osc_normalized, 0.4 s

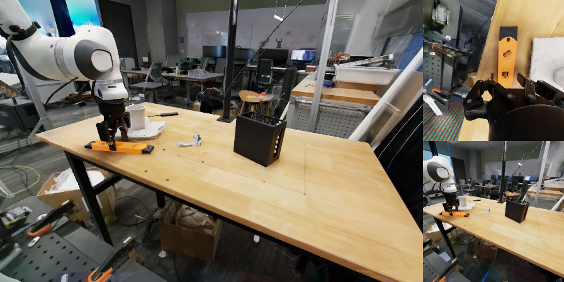R 416 170 20, -2 -1 -100, 93 37 -2, 69. Camera 68 -374 322, 79 42 -44, 48 -88 3

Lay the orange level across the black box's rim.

[0.000, -0.002, 0.003, -0.003, -0.003, -0.003, 0.55]
